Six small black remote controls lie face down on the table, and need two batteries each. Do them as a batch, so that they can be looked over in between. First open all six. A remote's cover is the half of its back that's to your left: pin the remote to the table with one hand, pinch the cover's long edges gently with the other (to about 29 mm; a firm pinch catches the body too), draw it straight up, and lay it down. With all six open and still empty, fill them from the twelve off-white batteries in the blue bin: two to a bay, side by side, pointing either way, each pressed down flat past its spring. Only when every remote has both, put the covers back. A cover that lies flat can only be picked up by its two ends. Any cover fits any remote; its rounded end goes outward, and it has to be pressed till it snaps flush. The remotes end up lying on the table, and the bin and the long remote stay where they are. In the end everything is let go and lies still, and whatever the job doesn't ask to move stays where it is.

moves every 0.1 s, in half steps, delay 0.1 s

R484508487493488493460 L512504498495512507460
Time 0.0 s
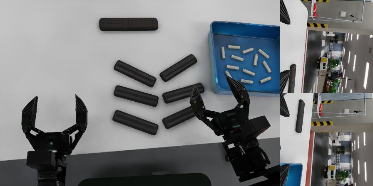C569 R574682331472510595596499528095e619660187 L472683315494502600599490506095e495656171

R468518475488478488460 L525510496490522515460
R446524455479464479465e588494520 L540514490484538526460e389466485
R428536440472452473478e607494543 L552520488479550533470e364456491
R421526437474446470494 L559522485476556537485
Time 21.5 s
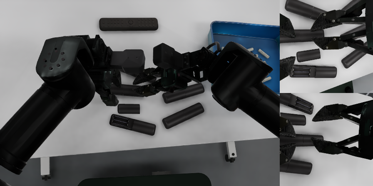C569 R525707326437578502503500600014e624646268 L513708320538592493491496400043e455638247

R480500501501502508500 L505498533506492499500
R497502504 L502500510
R503500507
R503500505
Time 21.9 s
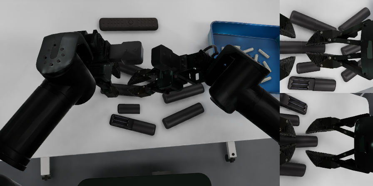C569 R521707325434575502503500600014e623648266 L513708326539592499497500400043e456639248

R501500504
R501500504
R501500504
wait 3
R499514504 L498510500
R499528506 L498520498
R502532500 L500528498
R505528495 L500530498
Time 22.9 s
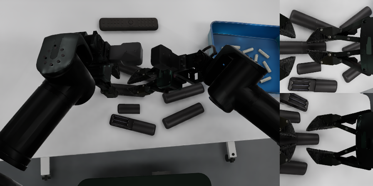C569 R521710327434575503504499600014e623648266 L513710326539592499496500400043e457639248

R507524493 L500524498
R509524493 L500520498
R511522494 L500514498500500500482
R513522494e511494506 L500510500500498500482
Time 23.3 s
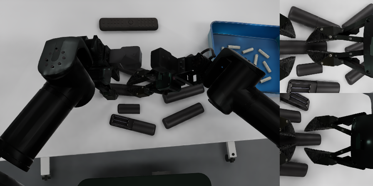C569 R521712327432574503503498600014e623648266 L513714325539592499496500400040e458641248

R513522494e511494506 L500506500500498500486
R517522495 L500502500500500500494
R515520494 L500502500500500500495
R515520494
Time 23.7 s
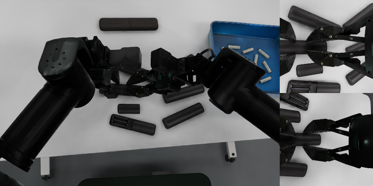C569 R520712327432573503503498600014e623647266 L513715326539592499497500400030e458641248

R515522494
R515522494 L500502500500500500506
R515520494
R515520494
R515520494
R515522494
R515522494
R515520494
R515520494
R515520494 L500502498500500500490
R515520494 L500500498
R515520494 L500496500500500500504
R515520494 L500492500
R515522494 L500486498
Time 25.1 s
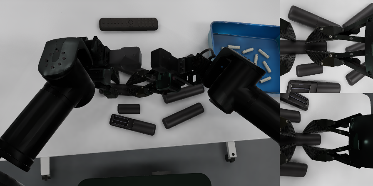C569 R520712327432573503503498600014e623647266 L513715326539592499497500400030e458641248

R515522494 L500482498
R517522495 L502476500
R519522497 L504470503
R521524497 L506472503
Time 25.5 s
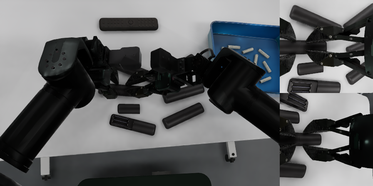C569 R520711326431573503503499600015e623647266 L512714325538593499498499400030e457640247

R522526499499502494500 L507478505
R522528499499502494500 L507480505
R522528499497502493500 L509482505
R524528500497502493500 L509482505
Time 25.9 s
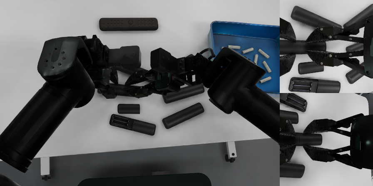C569 R519711326431572503502498600015e623647266 L512713325537593498498499400030e457640247

R525528498497504493500 L509482505
R525530498499504494500 L510486504
R525532498499504492500 L508490503
R523534495497502491500 L508492501
